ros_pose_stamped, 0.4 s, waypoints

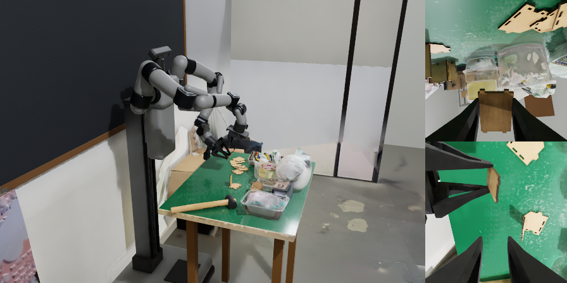R 373 -1 178, -31 0 -95, 95 -2 -31, 25. L 333 48 105, 83 -7 -55, 16 98 12, 31. Camera 873 -1652 832, -32 88 -34, 94 34 0
right_pose: {position: {x: 0.3731, y: -0.0013, z: 0.1781}, orientation: {x: -0.704, y: -0.692, z: 0.112, w: 0.110}}
right_gripper: {position: 0.0251}
left_pose: {position: {x: 0.3327, y: 0.0485, z: 0.1046}, orientation: {x: 0.099, y: 0.875, z: 0.016, w: 0.473}}
left_gripper: {position: 0.0315}

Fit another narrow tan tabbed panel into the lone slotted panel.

right_pose: {position: {x: 0.3765, y: 0.0023, z: 0.1799}, orientation: {x: -0.704, y: -0.692, z: 0.112, w: 0.110}}
right_gripper: {position: 0.0259}
left_pose: {position: {x: 0.3356, y: 0.0319, z: 0.1086}, orientation: {x: 0.070, y: 0.855, z: 0.007, w: 0.513}}
left_gripper: {position: 0.0240}
